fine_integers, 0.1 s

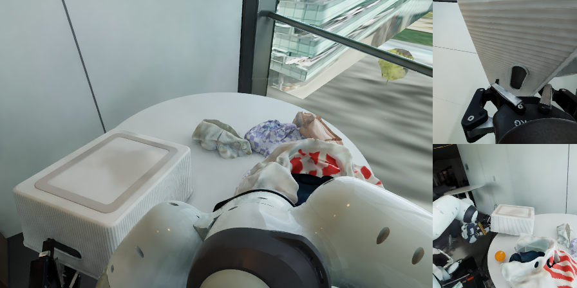R 515 546 123, 97 -12 21, 19 -15 -97, 88. Camera 77 340 706, 72 -27 -64, -35 -94 0
51493,54568,12281,-10869,10857,-14970,8790

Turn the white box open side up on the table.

53038,52272,18269,-11187,10713,-15005,8782
